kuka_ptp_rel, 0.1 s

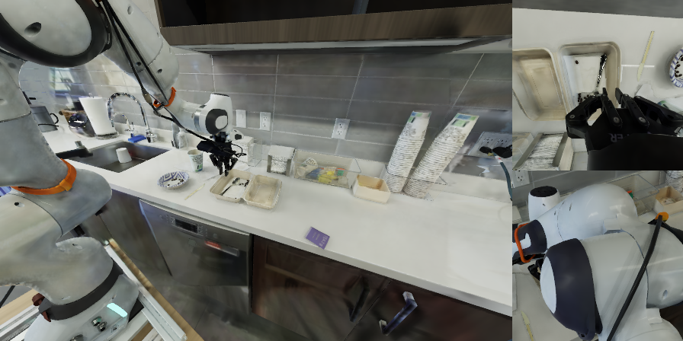R joints -67 10 70 -129 -9 133 -5, 530 33 95, 1 5 -100, -24 97 4, 26. Camera 35 -461 492, 74 47 -49, 55 -84 3

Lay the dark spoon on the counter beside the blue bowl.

PTP_REL {A1 0.24, A2 -0.04, A3 -0.18, A4 0.04, A5 -0.46, A6 0.00, A7 0.11}
GRIP(25.8)
